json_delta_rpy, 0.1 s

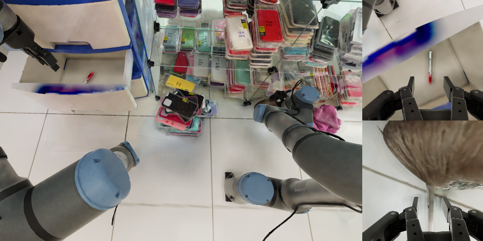R 356 -519 -5, 0 0 -100, 43 -90 0, 40. L 353 425 417, 0 -1 -100, 43 90 -1, 50. Camera -4 -40 945, 33 1 -94, 6 -100 1

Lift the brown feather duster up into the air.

{"right": {"grip": 0.00}}
